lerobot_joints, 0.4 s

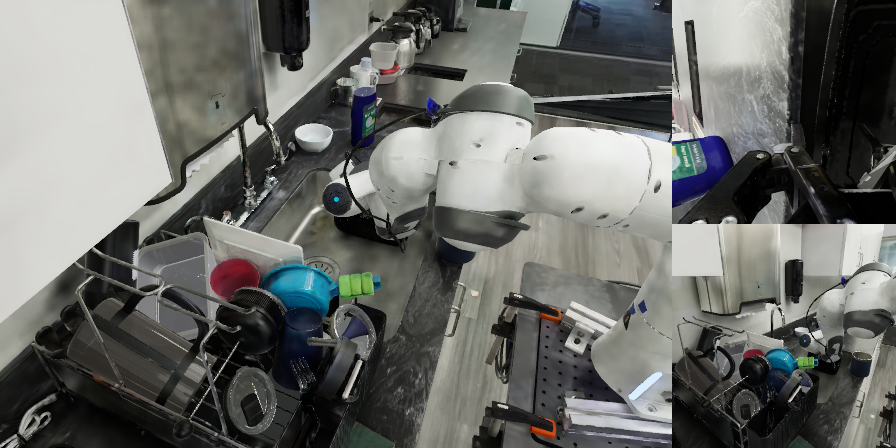R joints 21 78 -51 -96 -31 158 30, 593 -404 -17, 0 -87 -49, -2 49 -87, 41. Camera 308 590 705, 29 -71 -63, -92 -38 0
{"j1.pos": 20.9, "j2.pos": 77.6, "j3.pos": -50.9, "j4.pos": -95.8, "j5.pos": -31.5, "j6.pos": 158.1, "j7.pos": 30.2, "grip.pos": 47}

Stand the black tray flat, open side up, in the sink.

{"j1.pos": 20.6, "j2.pos": 76.9, "j3.pos": -50.6, "j4.pos": -96.2, "j5.pos": -31.5, "j6.pos": 158.2, "j7.pos": 29.9, "grip.pos": 47}
